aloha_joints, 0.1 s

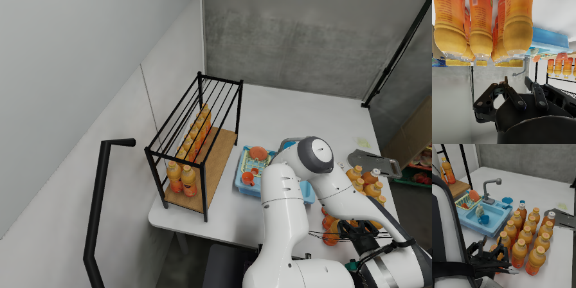R joints 11 75 -68 -156 140 44 -146, 333 -281 245, 95 18 -24, -19 98 -1, 52. Camera -149 173 1152, 65 9 -76, 13 -99 0
[0.200, 1.315, -1.187, -2.726, 2.450, 0.775, -2.543, 0.59]

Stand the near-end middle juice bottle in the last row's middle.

[0.519, 1.207, -1.393, -2.883, 2.429, 0.902, -2.379, 0.59]
